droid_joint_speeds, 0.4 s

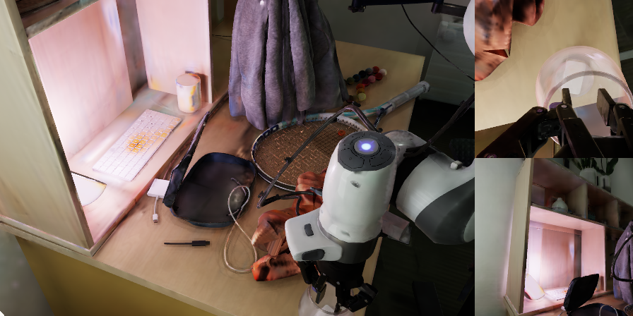R joints 17 29 12 -117 -10 145 -20, 519 287 76, 0 0 -100, -82 57 0, 32. Camera 648 722 761, 5 -76 -65, -100 -7 0

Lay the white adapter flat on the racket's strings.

[-0.07, -0.25, 0.09, 0.01, 0.07, -0.26, -0.06, 0.64]
